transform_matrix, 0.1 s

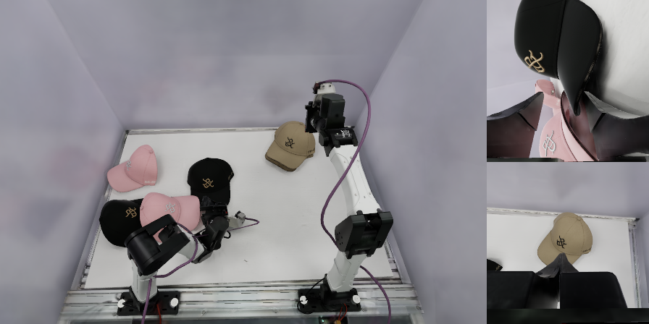R 542 -258 319, 90 8 -44, 9 -100 0, 0. L 345 123 45, 95 0 -31, -31 -9 -95, 60. Camera -92 -18 985, 56 0 -83, -2 -100 -1
right matrix: 0.434 0.090 0.896 0.542 0.035 -0.996 0.083 -0.258 0.900 -0.005 -0.435 0.319; gripper: 0.000
left matrix: 0.031 -0.305 0.952 0.345 -0.995 -0.095 0.002 0.123 0.090 -0.947 -0.307 0.045; gripper: 0.060

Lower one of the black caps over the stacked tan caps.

right matrix: 0.436 0.093 0.895 0.542 0.039 -0.996 0.085 -0.259 0.899 -0.002 -0.438 0.317
left gripper: 0.020
